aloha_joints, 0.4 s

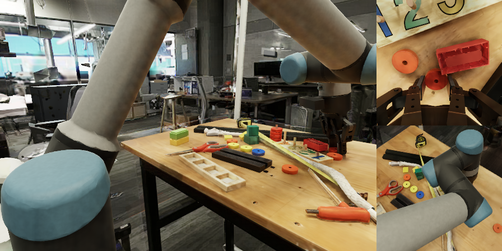R joints -198 -60 89 -127 -94 203, 696 -101 21, 13 -12 -99, 66 75 0, 33. Camera -40 -308 244, 62 75 -23, 77 -64 -3
[-3.453, -1.049, 1.547, -2.225, -1.641, 3.545, 0.39]

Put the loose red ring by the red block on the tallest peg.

[-3.450, -1.107, 1.487, -2.109, -1.637, 3.509, 0.25]
